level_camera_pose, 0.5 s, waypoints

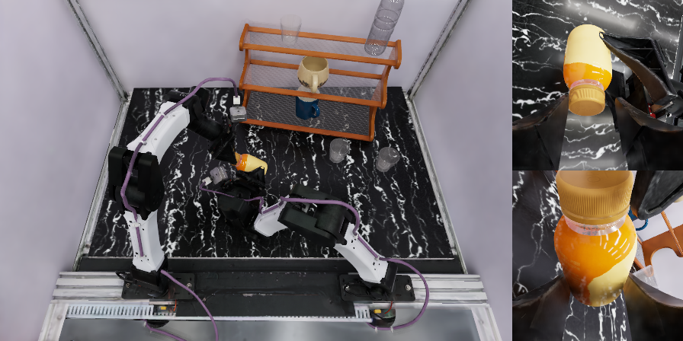R -24 878 507, 12 5 99, 62 -79 -4, 54. L -84 805 527, 76 64 -9, 15 -31 -94, 51. Camera 967, -2 86 50, 100 2 0
R494720377512505599562421496054 L479701382576564491515469406051

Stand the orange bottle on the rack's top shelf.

R493719377512504599564423495030 L475699383575565490514469406049
